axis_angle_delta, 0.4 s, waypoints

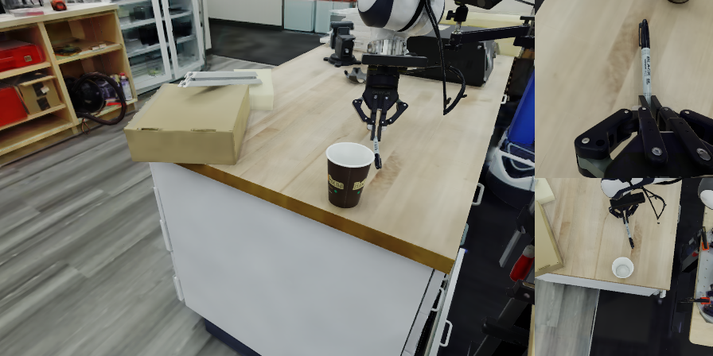R 492 -150 39, -21 47 -86, 91 41 0, 10. Camera 260 615 435, 49 -67 -56, -81 -58 -1

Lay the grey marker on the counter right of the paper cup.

position: 0.1 -0.1 -2.2; rotation: -0.78 0.57 0.24 0.3; gripper: 0.0
